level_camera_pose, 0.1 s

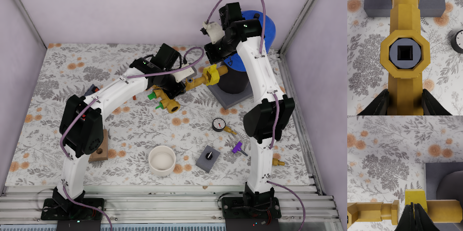R 161 705 646, -25 87 41, 86 0 51, 0. L 59 791 562, 52 80 30, 50 -1 -86, 28. Camera 956, 3 87 49, 100 -4 0
R540676412475587541586500551000 L515698391552580530550499414028

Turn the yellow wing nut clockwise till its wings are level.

L515698391551581530550500414000
